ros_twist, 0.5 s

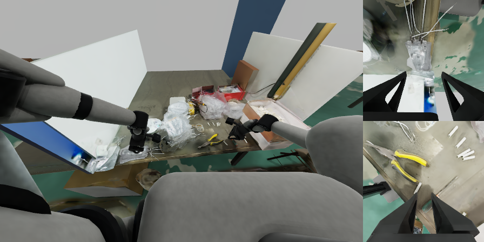R 470 -259 63, 19 37 -91, 83 -55 -5, 31. L 362 311 130, -4 34 -94, -99 -10 0, 79. Base. Camera 66 62 629, 70 1 -72, 0 -100 -1

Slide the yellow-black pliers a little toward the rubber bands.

right_twist: {linear: {x: -0.015, y: 0.046, z: 0.007}, angular: {x: -0.01, y: -0.18, z: 0.66}}
right_gripper: {position: 0.032}
left_twist: {linear: {x: 0.000, y: 0.000, z: 0.000}, angular: {x: 0.00, y: 0.00, z: 0.00}}
left_gripper: {position: 0.080}
cmd_vel: {linear: {x: 0.000, y: 0.000}, angular: {z: 0.000}}
